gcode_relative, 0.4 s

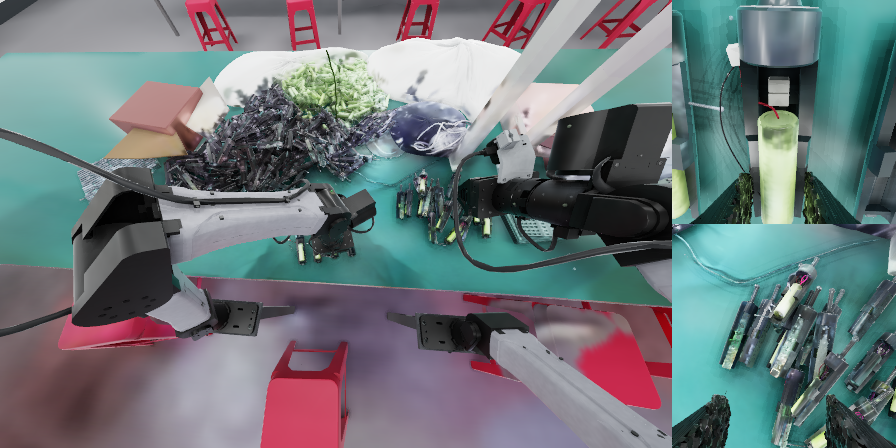R 284 -268 216, 61 14 -78, 22 -97 1, 46. L 197 21 28, -1 1 -100, 26 -97 -1, 26. Camera 48 -14 563, 39 5 -92, 6 -100 -3

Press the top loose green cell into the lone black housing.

T1 G91 G1 X0.0 Y0.0 Z0.0 A0.0 B0.0 C0.0 S45.7
T2 G91 G1 X5.9 Y0.9 Z4.4 A-0.4 B-0.7 C-0.1 S26.2
